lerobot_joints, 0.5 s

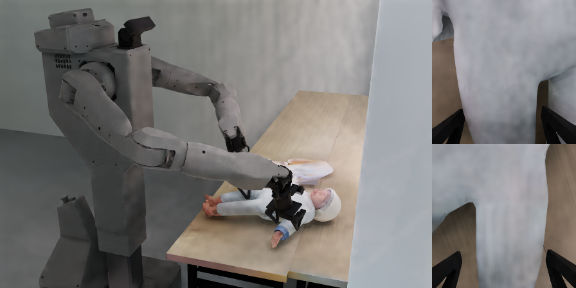R joints -73 -33 91 57 -31 -34 54, 760 -160 52, 11 32 -94, 94 -35 -1, 79. L joints 65 38 -89 -101 134 12 -54, 581 -8 62, 37 -30 -88, 1 -95 32, 75. Torso joints -361. Base. Head 0 52. Camera 1010 -1623 881, -31 89 -34, 94 33 0
{"right_j1.pos": -73.5, "right_j2.pos": -32.7, "right_j3.pos": 91.1, "right_j4.pos": 57.4, "right_j5.pos": -31.1, "right_j6.pos": -34.2, "right_j7.pos": 54.1, "right_grip.pos": 88, "left_j1.pos": 64.8, "left_j2.pos": 37.8, "left_j3.pos": -88.9, "left_j4.pos": -101.1, "left_j5.pos": 134.0, "left_j6.pos": 12.4, "left_j7.pos": -54.2, "left_grip.pos": 83, "t1.pos": -360.7, "forward.pos": 0.0, "left.pos": 0.0, "turn_left.pos": 0.0, "pan.pos": 0.0, "tilt.pos": 51.9}

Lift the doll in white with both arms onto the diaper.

{"right_j1.pos": -72.5, "right_j2.pos": -31.6, "right_j3.pos": 90.9, "right_j4.pos": 56.0, "right_j5.pos": -31.1, "right_j6.pos": -33.5, "right_j7.pos": 53.2, "right_grip.pos": 88, "left_j1.pos": 64.3, "left_j2.pos": 36.6, "left_j3.pos": -89.3, "left_j4.pos": -99.0, "left_j5.pos": 133.2, "left_j6.pos": 12.4, "left_j7.pos": -53.1, "left_grip.pos": 84, "t1.pos": -360.7, "forward.pos": -0.2, "left.pos": 0.2, "turn_left.pos": 0.0, "pan.pos": 0.0, "tilt.pos": 52.0}
